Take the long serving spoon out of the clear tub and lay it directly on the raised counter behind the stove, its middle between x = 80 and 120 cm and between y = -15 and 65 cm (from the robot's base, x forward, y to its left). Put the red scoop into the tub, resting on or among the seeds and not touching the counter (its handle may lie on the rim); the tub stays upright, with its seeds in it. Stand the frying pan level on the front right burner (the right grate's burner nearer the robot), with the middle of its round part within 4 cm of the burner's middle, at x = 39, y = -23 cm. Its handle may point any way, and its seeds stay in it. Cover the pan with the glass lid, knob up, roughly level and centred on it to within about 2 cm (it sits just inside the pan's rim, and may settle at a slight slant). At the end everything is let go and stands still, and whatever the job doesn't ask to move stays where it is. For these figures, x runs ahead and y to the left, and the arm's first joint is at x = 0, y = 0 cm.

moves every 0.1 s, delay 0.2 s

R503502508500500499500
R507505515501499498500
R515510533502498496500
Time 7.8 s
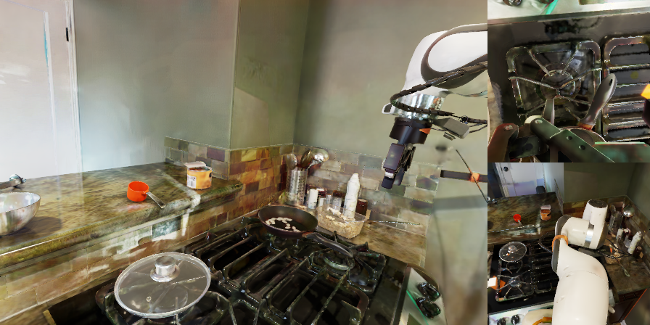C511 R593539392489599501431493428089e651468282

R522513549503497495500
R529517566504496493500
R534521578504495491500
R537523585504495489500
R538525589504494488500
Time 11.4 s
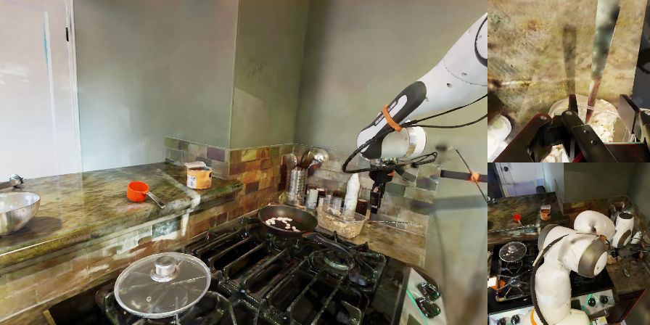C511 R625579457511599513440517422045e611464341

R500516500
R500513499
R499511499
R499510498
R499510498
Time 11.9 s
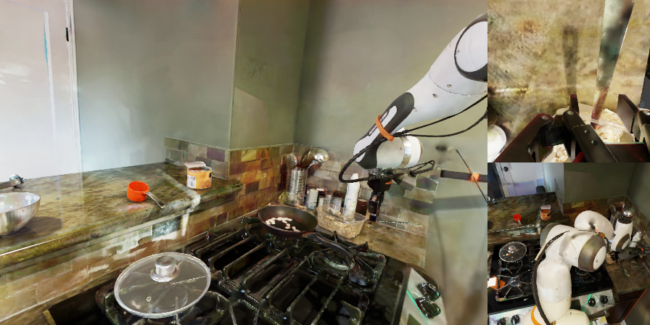C511 R626585458512599512440517422045e609466345

R499510498
R500510498
R499507498
R499505497
R498502497
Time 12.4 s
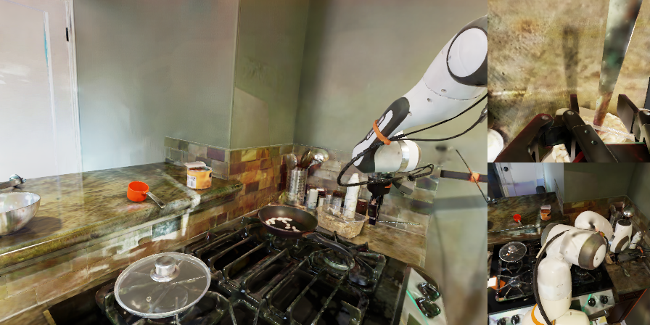C511 R626588458512599512440517422045e607467347

R498501497
R498500497
R498500497
R498500497
R498500497
R498499497
R499499497
R499498498
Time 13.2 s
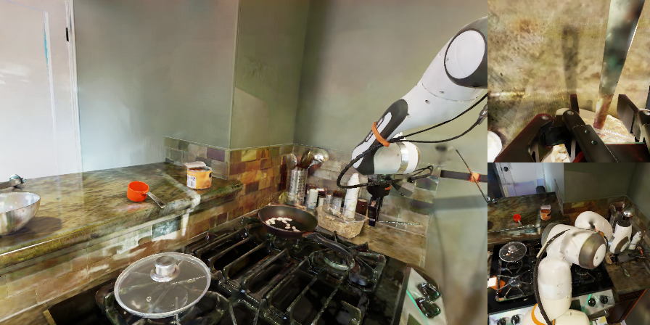C511 R626589458512599512440517422045e607468347

R499498498
R499497498
R499497498
R499498499
hold
hold
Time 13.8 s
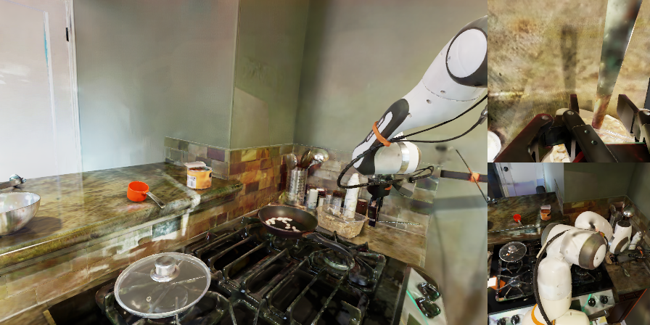C511 R626589458511599513440517422045e607467347

hold
hold
hold
R501501500500500500460
R501501500500500500460
R501500500500500500460
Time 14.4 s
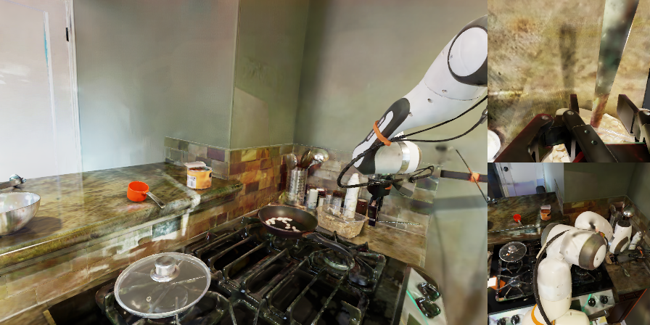C511 R626589457511599513440517422044e608467346

R500500501500500500467
R500500501500500500477
R500500501500500500487
R500500501500500500487
R500500501500500500487
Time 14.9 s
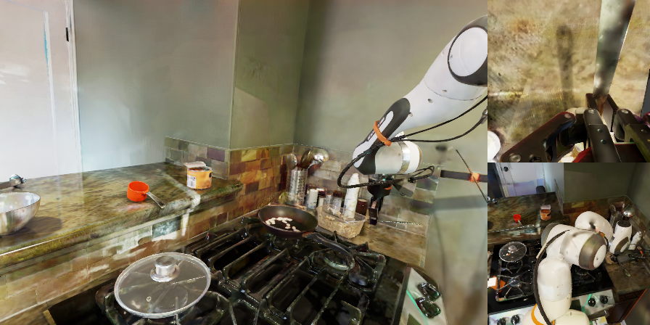C511 R626589457511599513440517422013e608467346

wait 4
R498498501
R496496501
R495487501
R494477501
R493460500
R492446497
R491439495
R491438492
R493450491499503499490
